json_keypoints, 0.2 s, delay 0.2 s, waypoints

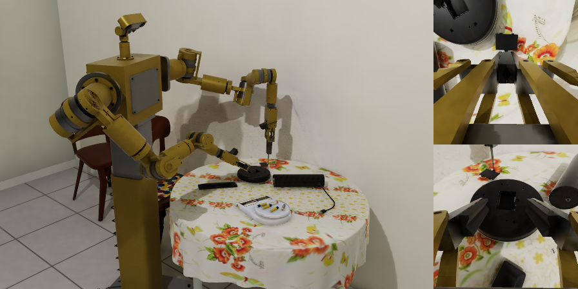R 427 221 61, 45 70 -56, 84 -54 0, 60. L 486 382 100, -1 1 -100, -46 89 1, 0. Camera 929 -1620 875, -32 88 -34, 94 34 0
{"right": {"points": [373.6, 137.2, 128.2, 393.4, 242.4, 60.7, 460.9, 198.9, 60.6]}, "left": {"points": [486.6, 381.1, 219.8, 481.1, 391.1, 100.0, 490.5, 373.2, 99.7]}}

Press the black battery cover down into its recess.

{"right": {"points": [370.8, 139.6, 130.6, 390.0, 245.9, 64.2, 458.9, 201.8, 63.9]}, "left": {"points": [487.1, 380.9, 246.7, 482.7, 390.1, 126.7, 491.9, 372.4, 126.6]}}
